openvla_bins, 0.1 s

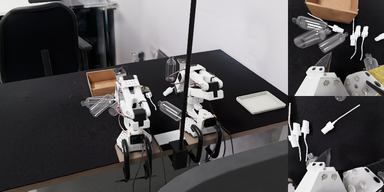R 149 -7 1104, -14 55 82, 96 -11 24, 101. L -59 22 1021, -12 48 87, 90 -33 30, 103. Camera 620, 0 -85 -53

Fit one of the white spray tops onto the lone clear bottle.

117 123 130 118 126 127 174 131 126 129 123 131 125 195
